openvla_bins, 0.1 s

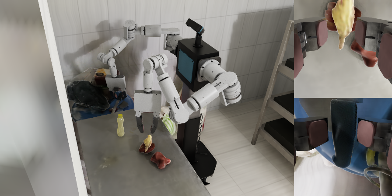R -248 -1 2339, 5 62 78, -99 -7 13, 31. L 2 202 1603, -2 84 54, 100 6 -6, 53. Camera 1232, 0 -83 -56

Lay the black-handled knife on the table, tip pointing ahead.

134 125 119 127 129 131 76 128 128 128 128 128 128 131
